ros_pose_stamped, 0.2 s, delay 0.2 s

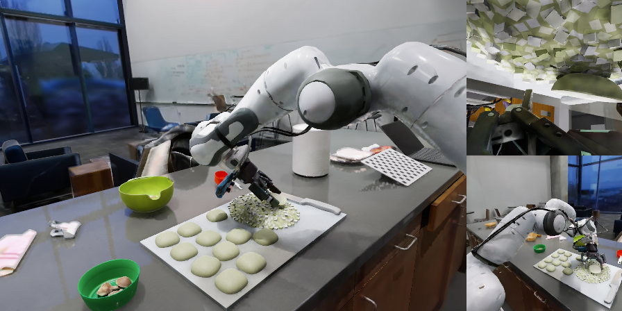R 578 -141 57, -63 -42 -66, 58 -81 -4, 88. Camera 51 507 429, 73 -64 -26, -67 -74 -4
pose: {position: {x: 0.5780, y: -0.1412, z: 0.0570}, orientation: {x: 0.864, y: 0.285, z: -0.399, w: 0.111}}
gripper: {position: 0.0885}

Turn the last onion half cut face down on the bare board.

pose: {position: {x: 0.5808, y: -0.1478, z: 0.0511}, orientation: {x: 0.866, y: 0.280, z: -0.393, w: 0.133}}
gripper: {position: 0.0886}
